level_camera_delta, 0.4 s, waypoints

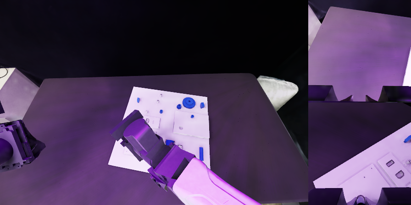R -59 491 118, -51 72 48, 68 0 73, 14. L -323 372 80, -15 75 64, 97 0 23, 24. Camera 554, 0 85 52, 100 0 0

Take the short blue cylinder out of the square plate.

R497490503502500502486 L500500500500500500501
